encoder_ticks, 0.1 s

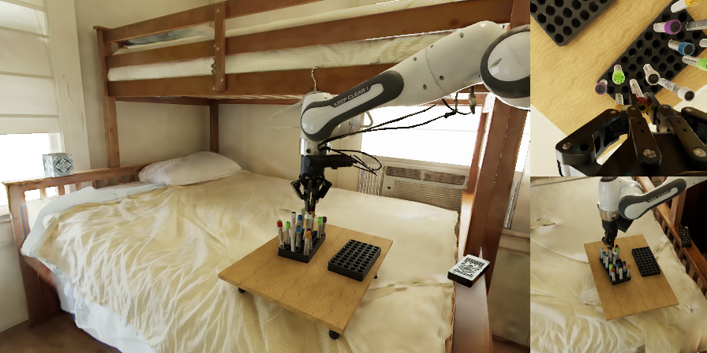R joints -19 34 13 -81 -8 115 23, 704 -112 328, -1 1 -100, 47 88 0, 15. Camera 194 599 617, 69 -69 -22, -70 -71 3
1834,2440,2193,1121,1955,3360,2311,15

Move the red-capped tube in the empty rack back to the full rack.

1834,2437,2192,1100,1952,3383,2315,0
